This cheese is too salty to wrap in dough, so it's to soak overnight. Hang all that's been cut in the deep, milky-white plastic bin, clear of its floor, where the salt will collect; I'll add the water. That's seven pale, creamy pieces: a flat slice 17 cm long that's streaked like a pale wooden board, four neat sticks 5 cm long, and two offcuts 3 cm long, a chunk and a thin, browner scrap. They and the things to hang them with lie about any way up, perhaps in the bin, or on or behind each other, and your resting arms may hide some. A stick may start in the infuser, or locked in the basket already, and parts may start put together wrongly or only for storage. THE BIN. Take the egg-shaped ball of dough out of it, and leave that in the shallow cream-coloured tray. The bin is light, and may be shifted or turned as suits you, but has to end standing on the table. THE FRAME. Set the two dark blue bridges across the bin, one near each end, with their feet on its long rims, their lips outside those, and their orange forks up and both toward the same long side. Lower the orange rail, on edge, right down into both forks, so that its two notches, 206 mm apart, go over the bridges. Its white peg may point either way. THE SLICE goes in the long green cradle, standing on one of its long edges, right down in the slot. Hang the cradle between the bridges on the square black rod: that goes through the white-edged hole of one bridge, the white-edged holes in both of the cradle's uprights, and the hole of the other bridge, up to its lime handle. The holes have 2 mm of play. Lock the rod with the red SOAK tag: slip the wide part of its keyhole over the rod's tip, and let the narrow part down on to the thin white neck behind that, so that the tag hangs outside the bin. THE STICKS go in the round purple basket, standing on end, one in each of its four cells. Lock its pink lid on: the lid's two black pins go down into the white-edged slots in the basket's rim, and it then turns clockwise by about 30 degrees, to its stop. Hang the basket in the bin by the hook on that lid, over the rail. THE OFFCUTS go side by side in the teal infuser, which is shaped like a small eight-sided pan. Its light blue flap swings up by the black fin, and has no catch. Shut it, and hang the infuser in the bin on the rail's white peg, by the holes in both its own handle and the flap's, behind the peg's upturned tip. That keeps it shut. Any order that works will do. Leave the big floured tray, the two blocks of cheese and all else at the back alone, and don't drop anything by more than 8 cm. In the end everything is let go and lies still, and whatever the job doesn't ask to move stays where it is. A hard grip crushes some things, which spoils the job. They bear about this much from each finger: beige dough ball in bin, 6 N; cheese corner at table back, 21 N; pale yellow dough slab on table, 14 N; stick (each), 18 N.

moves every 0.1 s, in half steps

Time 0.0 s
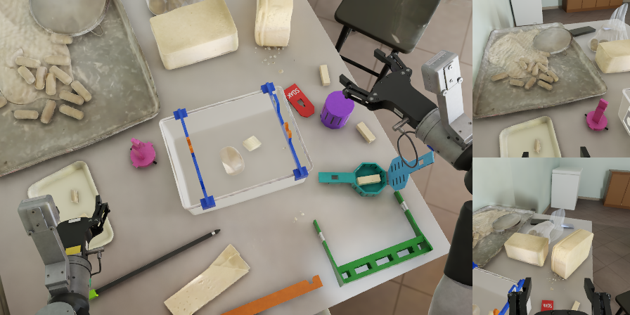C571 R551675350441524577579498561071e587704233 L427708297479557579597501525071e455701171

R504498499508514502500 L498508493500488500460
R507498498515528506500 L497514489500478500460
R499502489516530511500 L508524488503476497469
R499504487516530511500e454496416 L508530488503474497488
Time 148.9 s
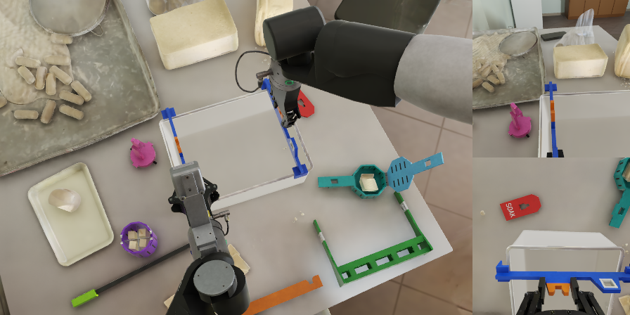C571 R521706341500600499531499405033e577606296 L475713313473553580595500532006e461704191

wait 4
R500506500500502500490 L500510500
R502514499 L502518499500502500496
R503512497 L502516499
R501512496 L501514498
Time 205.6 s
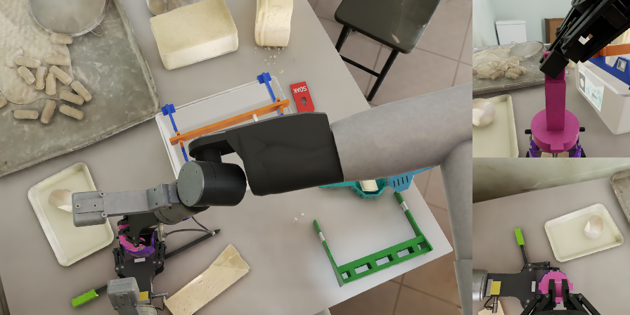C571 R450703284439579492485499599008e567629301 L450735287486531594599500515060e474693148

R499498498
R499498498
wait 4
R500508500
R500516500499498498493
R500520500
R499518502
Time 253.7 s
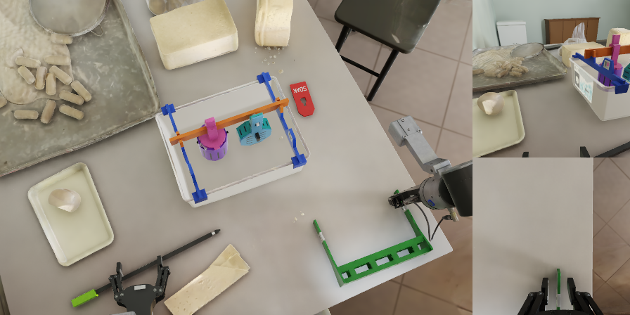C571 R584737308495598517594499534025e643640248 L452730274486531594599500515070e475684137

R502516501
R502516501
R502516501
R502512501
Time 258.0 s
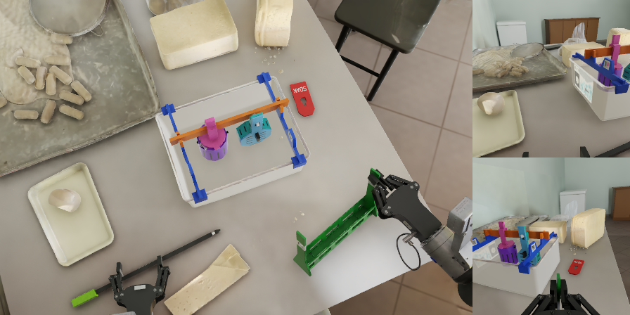C571 R561707312436501577577509563004e626668195 L452730274486531594599500515070e475684137

R491496504532514513497
R493496504532516513496
R493496504532516513496
R493498504532516513496
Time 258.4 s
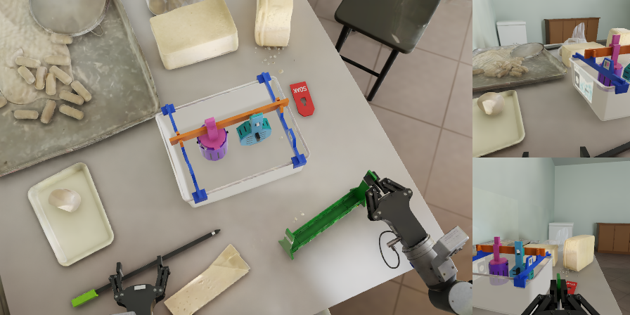C571 R560706312445478580582500557004e616679193 L452730274486531594599500515070e475684137

R496498505518510509496
R498500506505504506496
R501496504
hold
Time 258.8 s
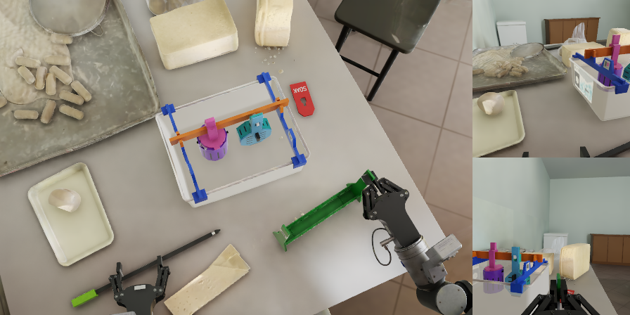C571 R559706312447473581584500555004e612683194 L452730274486531594599500515070e475684137

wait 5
R500508500
R501514498
R500514500
R500512500
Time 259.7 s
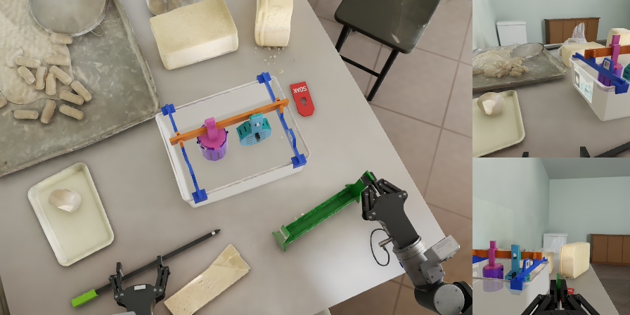C571 R559708312448472581584500554004e611684194 L452730274486531594599500515070e475684137

R498512499
R498514499501500498496
R498510499
R500504500
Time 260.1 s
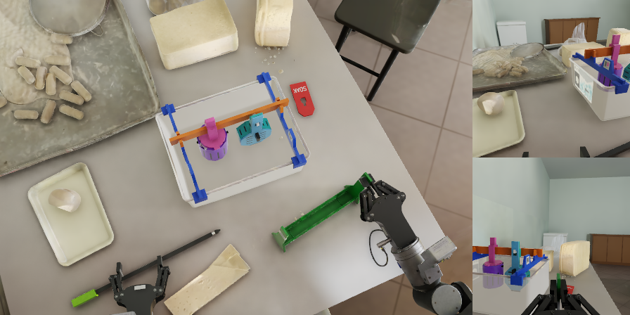C571 R559710312448472581584500554004e610685195 L452730274486531594599500515070e475684137

Re491502495
Re492502493
R504502501
R503500503
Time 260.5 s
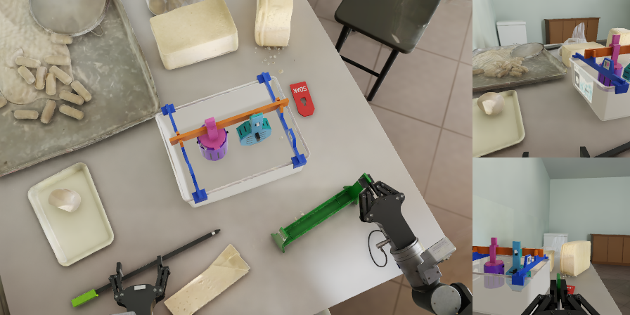C571 R559710312448472581584500554004e609685194 L452730274486531594599500515070e475684137

hold
hold
hold
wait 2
L502500501500502500500e498500499
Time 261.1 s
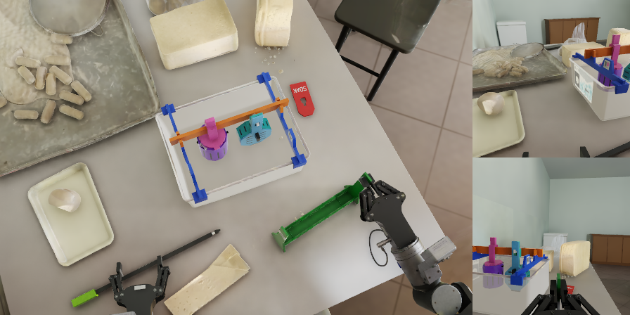C571 R559710312448472581584499554004e609686194 L452730274486531594599500515070e475684137

L507498504502508501500e498500501
L515494506501516502500e495502503
L521492508501524504500e493504504
L527490508502530507500e493504504
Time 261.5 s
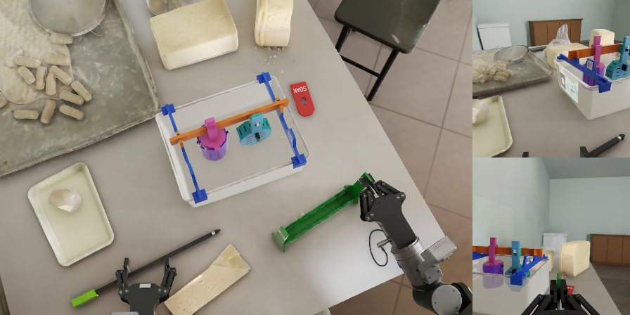C571 R559710312448472581584499554004e609686194 L456730275496530595600501504070e475684137

L530490504502534509500e490506505
L534496497499536510500e490506507
L534500489497540510500e488506507
L535504481495542509500e488508507
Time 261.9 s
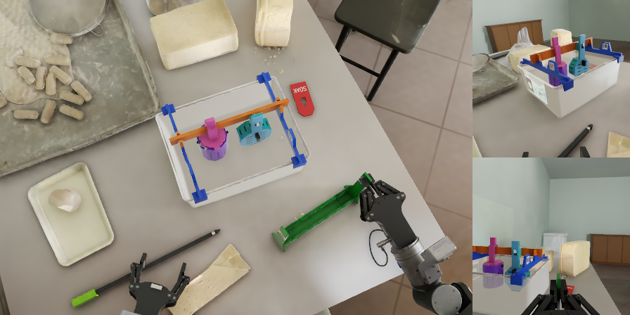C571 R559710312448472581584499554004e609686194 L466729274524532592596507472070e472685138

L531508472493542510500e487508509
L527512464491540510500e490506507
L521514456489538509500e490506507
L516516453487536509500e490506507
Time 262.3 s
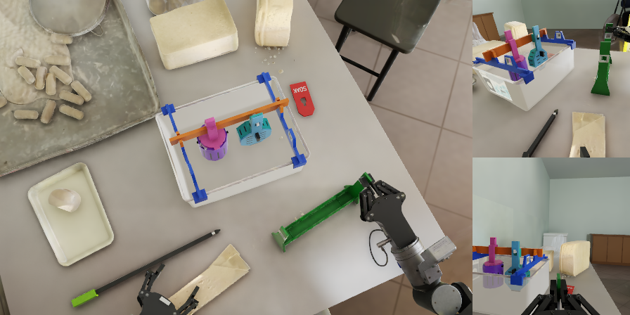C571 R559710312448472581584499554004e609686194 L472731265548540578583509444070e470687140

L509514453487532509500e490504505
L505514456490528507500e490504505
L502512459490522505500e493502504
L499510468492516506500e495502503
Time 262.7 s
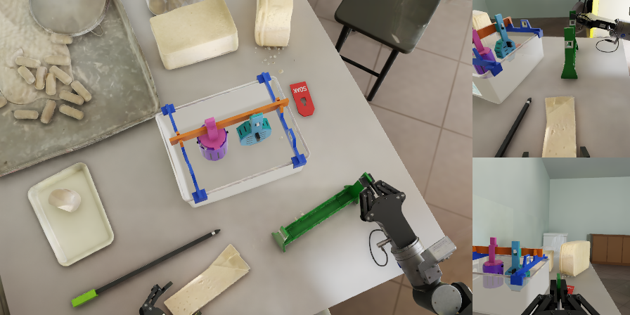C571 R559710312448472581584499554004e609686194 L474734256560548564570508429070e469687141

L497504482495508503500e498500501
L497500495e498500501
hold
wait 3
L510506509
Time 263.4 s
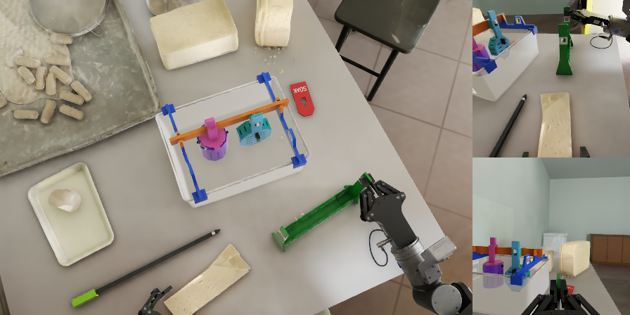C571 R559710312448472581584499554004e609686194 L474735255561550562568507427070e468688141

L516512515
L518514516e469496499
L515510513e460490495
L513512506
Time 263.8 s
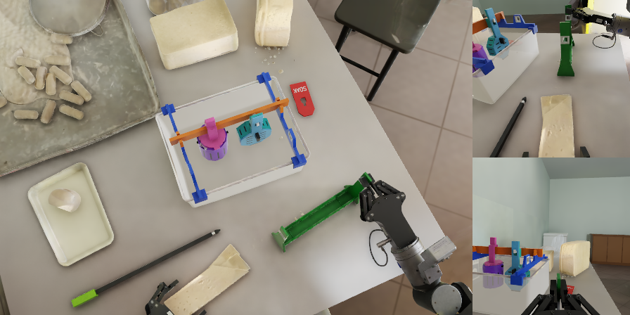C571 R559710312448472581584499554004e609686194 L477736258560550562569507428070e464687141

L512510508
L510510509
L510508509e483498501
L510508509e479498502
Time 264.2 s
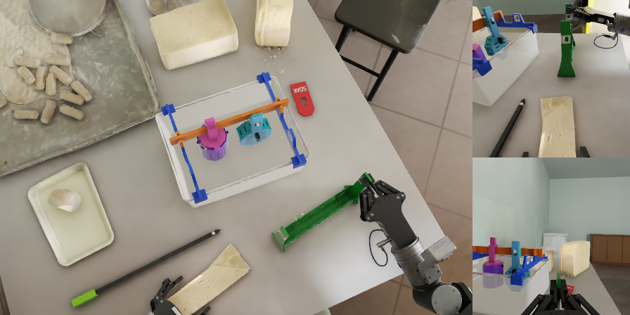C571 R559710312448472581584499554004e609686194 L479738260560549562569507428070e462688142

L507508504
L504504501
hold
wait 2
R500500500500500500527 L500502500499500502495
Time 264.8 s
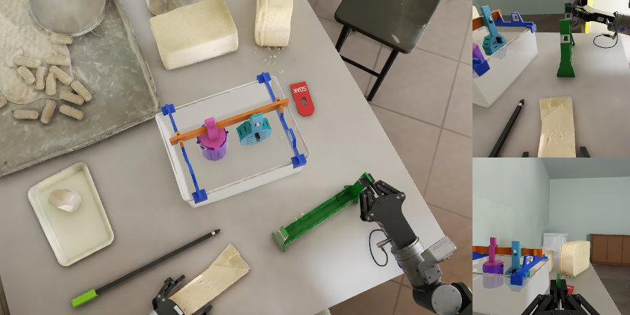C571 R559710312448472581584499554004e609686194 L479739260561549562568507427070e461688142

R500500500500500500527 L500502500499500502495
R500500500500500500520 L502498501500500500491
L502498501500500500491
L500498500500500500491
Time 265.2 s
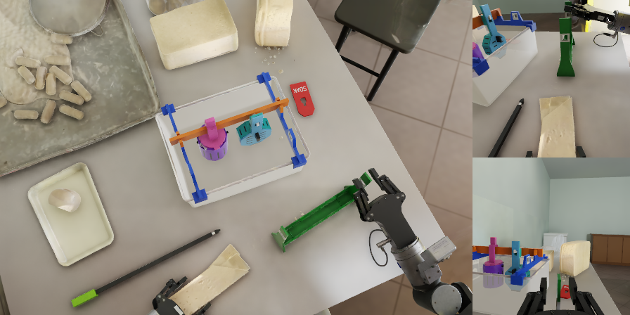C571 R559710312447473581584499554029e609686194 L479739260560550562568507427059e461688142

L500500500500500500491
L500500500500500500491
L500500500500500500491
L500500500500500500493
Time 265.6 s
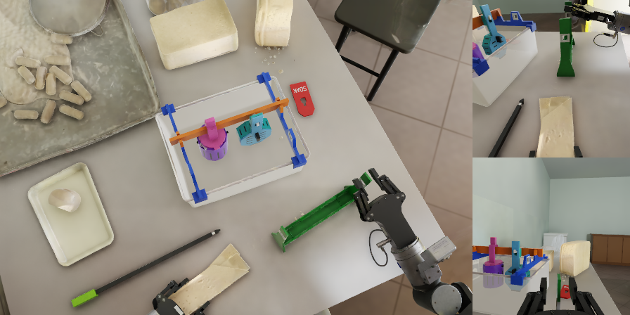C571 R559710312447473581584499554029e609686194 L479739260560550562568507427052e461688142

L500500500500500500493
L500500500500500500495
L500500500500500500506
hold
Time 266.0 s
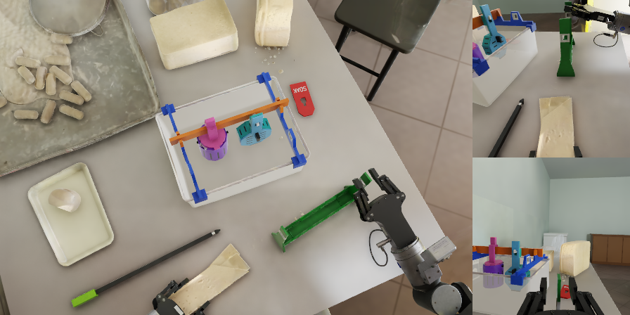C571 R559710312447473581584499554029e610685194 L479739260560550562568507427052e462687142

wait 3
R510472486 L500478500500490500500
R518444474 L500456500500482500500
R503442468503492490500 L504444501499478498500
R482452468508482479500 L504446501498476493500
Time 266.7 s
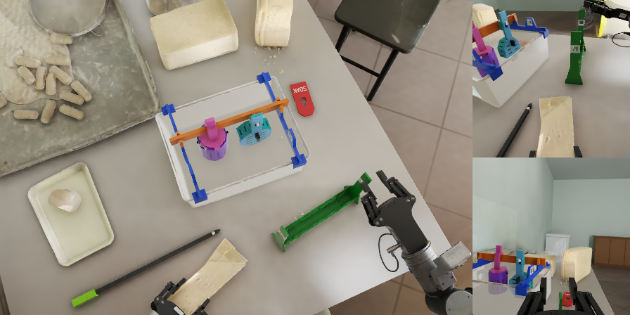C571 R559701308443473578582495558029e613679190 L479731260553551568577505437052e467685138

R467466476512476474500 L508462502494482486500
R461476483514476473500 L512480503489488480500
R457480483514476473500 L510488507490490478500
R457480483514474473500 L512486510490490476500
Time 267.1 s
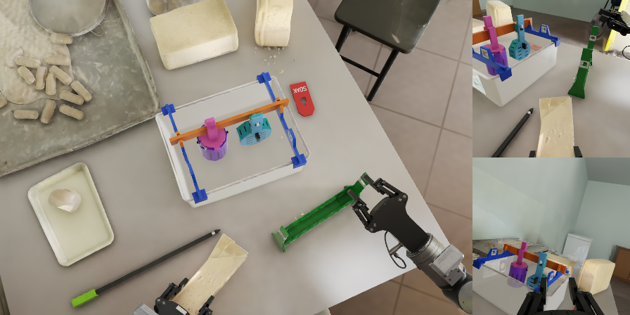C571 R551696303426479564567474569029e619675192 L482728260553549569583489445052e472684137

R457480483514474473500 L512488508490490478500
R458480486514474473500 L510488507490490478500
R457478483514474473500 L512486508490490476500
R457478483514476473500 L510488509490490478500
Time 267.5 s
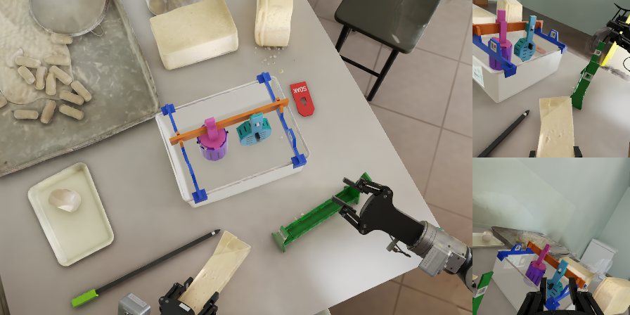C571 R542692300413490548547456577029e625673198 L484726261556546569583471453052e475686139

R457480483516476473500 L510488509490490478500
R457480483516474473500 L512486510490490478500
R457482483514474473500 L512486508490490476500
R456484481516474473500 L512486508490490476500
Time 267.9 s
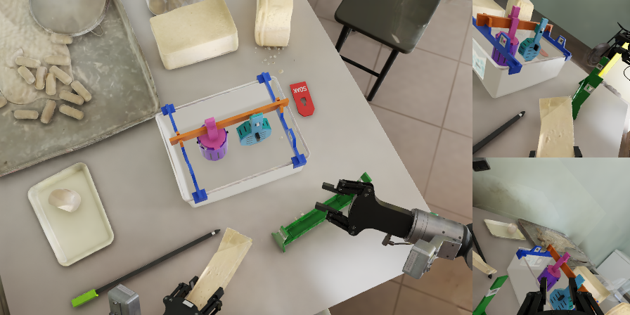C571 R533690296405504531523442578029e631671206 L487724262558543569580454462052e479688141

R458492480516474473500 L510488507490490478500
R461496478516474473500 L510488509490490478500e506506508
R461504476516474473500 L510488509490490478500e502504507
R462510474516474473500 L512490508488492478500
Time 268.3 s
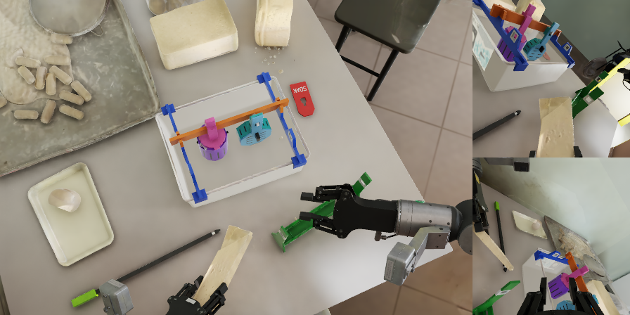C571 R526691292403521515497432573029e635669217 L489723263559540570574438472052e482688143

R461518470514472473500e521480571 L512488508488490476500
R463520469514472473500e520478576 L510488509490490476500
R464524467514472473500 L510490509490490478500e509502505
R463526469514474473500 L510490509490488478500e506500502
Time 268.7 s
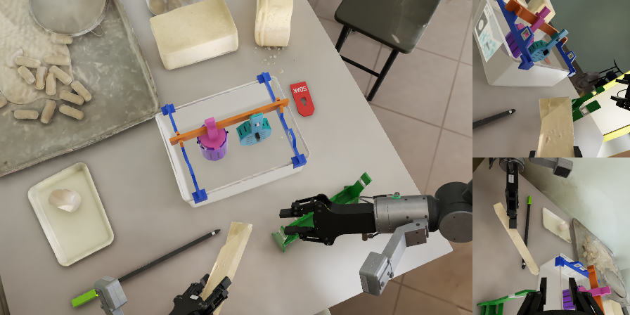C571 R519696286408539501470429564029e638665231 L491721265560536571564425484052e485689145

R463526469514474473500 L510494503493494488500
R464524467515472475500 L504496499
R465524469516472473500 L502496501
R467524472516472473500 Le470498489
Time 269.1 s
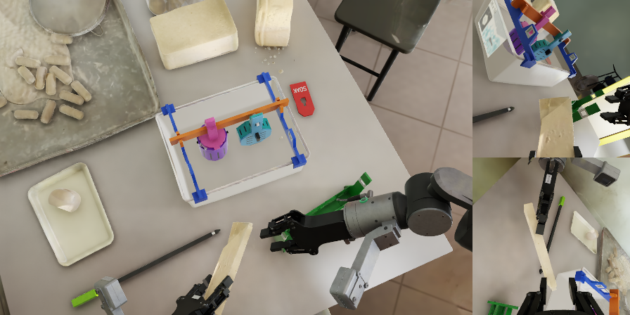C571 R513702280417555490449431552029e637662246 L492721265560535572562422486052e486689145

R465516475515474477500 L501496502e464498488
R468510482513480483500
R471504485510484488500
R480500490506490493500
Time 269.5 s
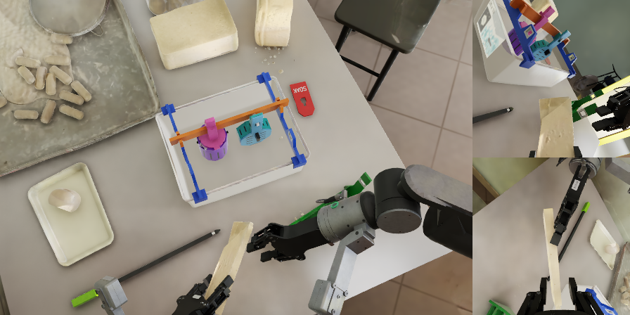C571 R507706275429568483431437536029e629670257 L492720265560535572561422486052e482689143

R483500493506492495500 Le468496489
R488506492504492493500 Le466496488
R488506492504492493500e483500529 L501504496
R488506492504494493500e487492532
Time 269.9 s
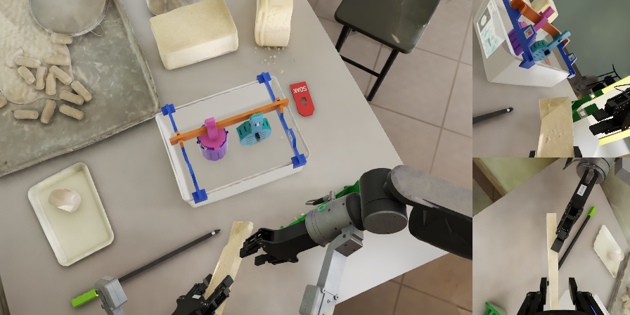C571 R505708273433572482426440531029e625673261 L492720265560535572562422486052e479688142

R491508495504494493500
R492506493504492493500
R490506493504494495500 Le475496493
R493502496e493492519 Le477498493
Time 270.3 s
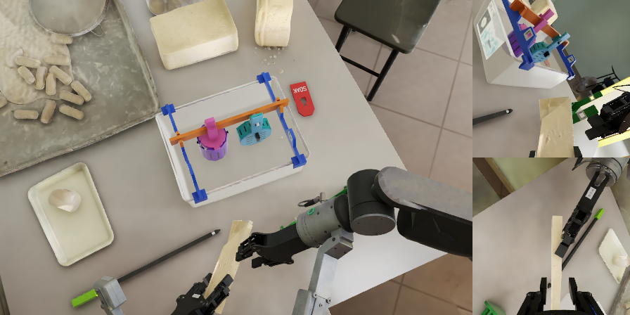C571 R503709272437575481423442526029e621673264 L492720265560534572561422486052e477688141

Re500486515 L501504498
R503502503
hold
hold
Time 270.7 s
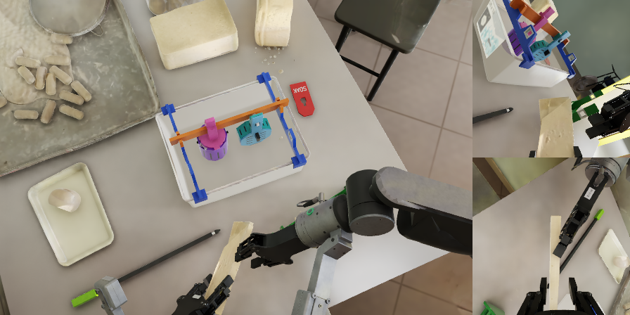C571 R503709272437575481423442526029e622672266 L492720265560535572561422486052e476688141

hold
hold
hold
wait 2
R487516496498500499500
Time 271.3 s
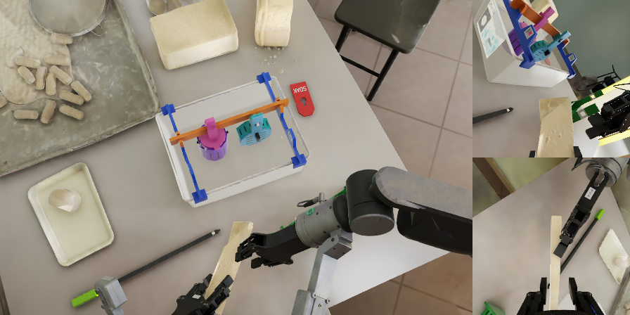C571 R503710272437576481423442526029e621672266 L492720265560535572561422486052e476688141

R478530491
R478526489
R482520491e487500515
R483518493e491494518
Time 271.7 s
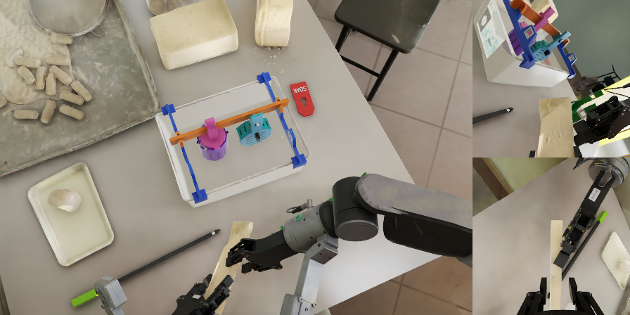C571 R499714270437575480423442527029e619675267 L492720265560535572561422486052e476688141

R488518497
R494510500
R492506498
R490508497
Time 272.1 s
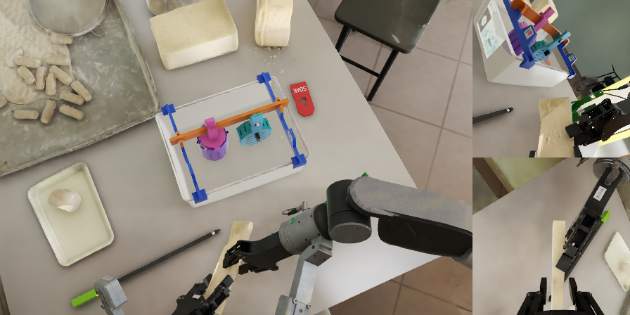C571 R498717270438576481422443526029e617675268 L492720265560535572561422486052e476688141

R488510497e490498512
R490510497e492496512
R492510498
R494508498
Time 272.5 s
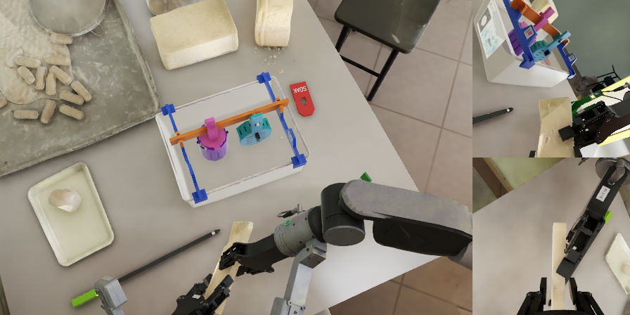C571 R496719269438576480422443526029e616675269 L492720265560535572561422486052e476688141

R496502499
hold
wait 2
R498500499500500500495
R498500499500500500495
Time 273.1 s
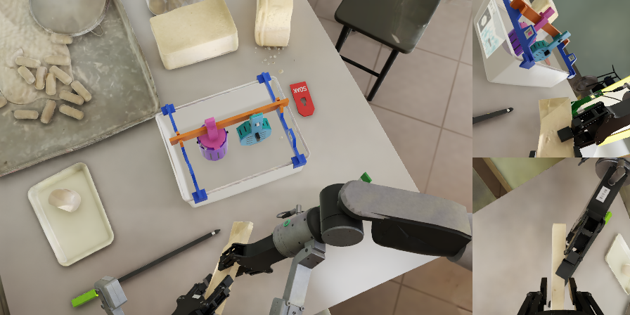C571 R496719269437576480422443526027e616675269 L492720265560535572561422486052e476688141

R500500500501500498492
R500500500501500498492
R498498499500500500492
R500500500500500500492
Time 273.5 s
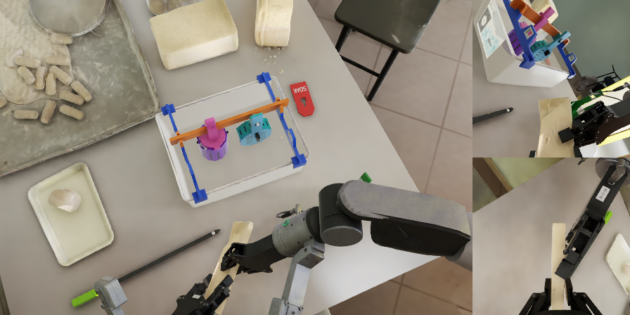C571 R496719269438576481422443526016e616675269 L492720265560535572561422486052e476688141

R500500500500500500492
R500500500500500500494
hold
hold
hold
R500500500500500500506
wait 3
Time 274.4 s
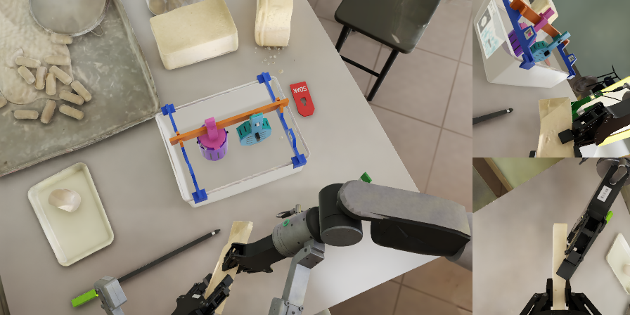C571 R496719269438576481422443526013e616675269 L492720265560535572561422486052e476688141

L500500500500502500517
L500500500500502500518
L498500499500500500513
hold
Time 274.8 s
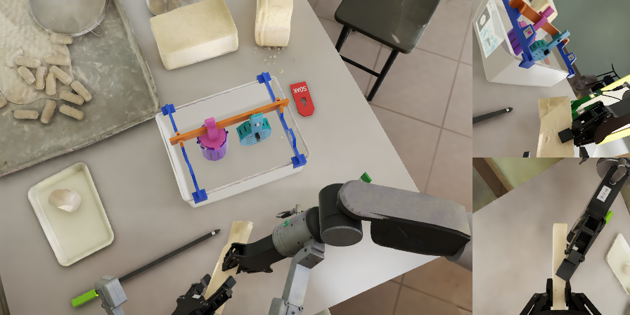C571 R496719269438576481422443526013e616675269 L492720265561535571561422486068e475687141

hold
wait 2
L481488480
L464478458
L471486464
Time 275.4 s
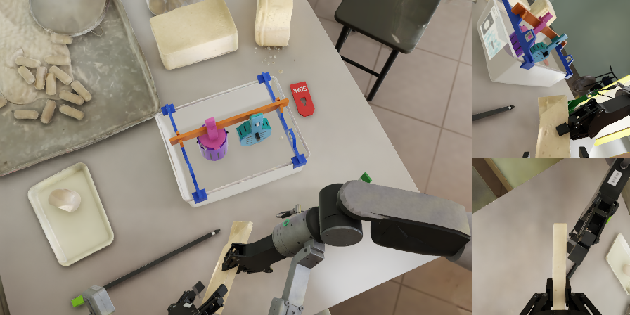C571 R496719269438576481422443526013e616675269 L488718261561534572561422486068e474685138

L462500481503496511500
L445504490509494519500
L434516506513492529500e477488487
Re502490509 L436526521515492534500
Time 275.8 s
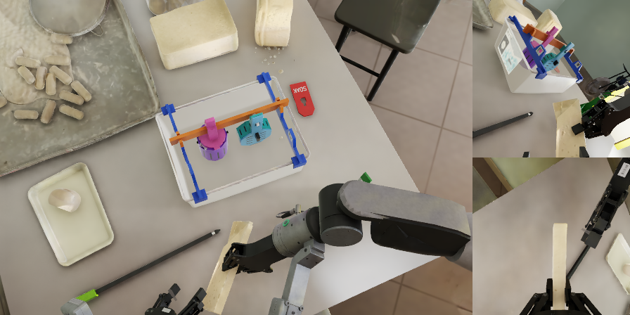C571 R496719269438576481422443526013e616675269 L478718260553536576571431483068e472682134

Re502488509 L440530528515492534500
L441528531516490532500
R502496509489508495500 L439528530516490532500
R503494518478516491500 L440530528515490534500
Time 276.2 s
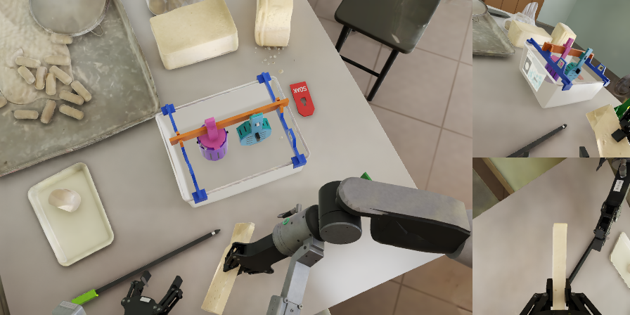C571 R496719270440577478421447532013e615674271 L463724267536538585588456482068e469684136

R499490531478520491500 L440528528517490534500
R499492531478522489500 L442526527515490534500
R497490530478522489500e486486525 L446522522513490533500
R498490529478520489500e490480528 L449514519515492534500
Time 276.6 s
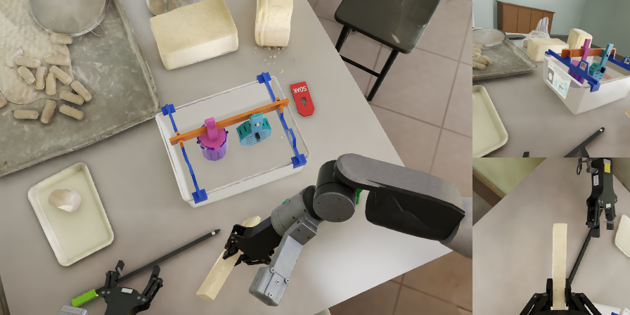C571 R496717274441576474424459550013e613674273 L453728272522535591596479484068e469686139

R503492532479520488500 L454508509513494535500
R504494530479520488500 L458504502511492534500
R499492531478520489500 L464496494510494536500
R499490531476522489500e491478524 L469494485508494536500
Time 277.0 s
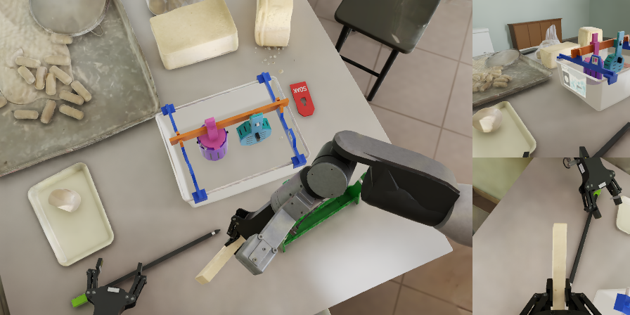C571 R497716279444576468430478568013e610673276 L443728272508530595599510489068e470685138

R499490531476522489500e492472529 L473486480506494535500
R505494535481520486500 L474482476506494537500
R503496532479520486500 L476476476506496537500
R500492527476520489500 L476478476506496537500
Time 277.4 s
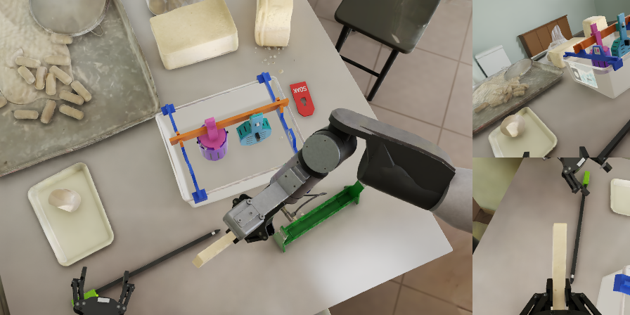C571 R498715284446575462440497580013e608670280 L437724268496526596593537493068e472682135

R500490529478522489500e494476521 L475478480506494537500e522490490
R501492532479522488500e495470524 L471482483504494537500e524494495
R506496535479522486500 L470482489502492538500
R505494533479522488500 L467482492502492538500
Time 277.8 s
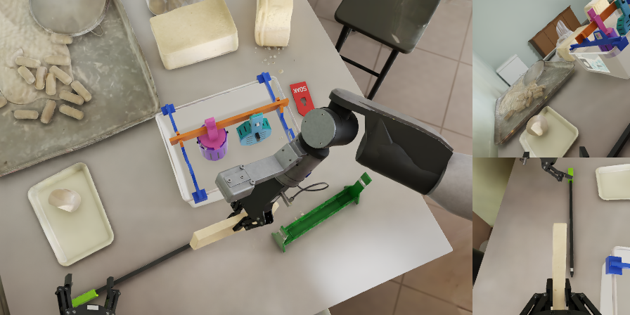C571 R498713289446573458453516587013e606667284 L431720265485521597579562498068e475681134

R510490536482520484500 L469482499502492536500
R516488546487520480500e492460527 L466486503500492537500
R526488547506510481500e502444530 L463490506498490537500
R538492548523500479500 L462490510498490537500
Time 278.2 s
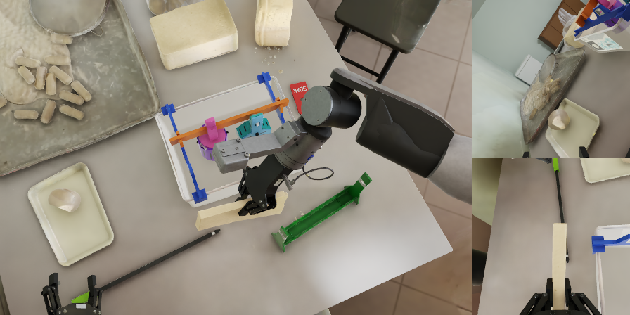C571 R502712297452578460464524590013e606661287 L424717266474517595558581501068e476682135

R541492537528492483500 L463490512498490537500
R540496528529488486500 L463490512496490536500
R554506522529486487500e530444503 L464490510496490536500
R567510519528484489500e543440494 L466488511498490537500
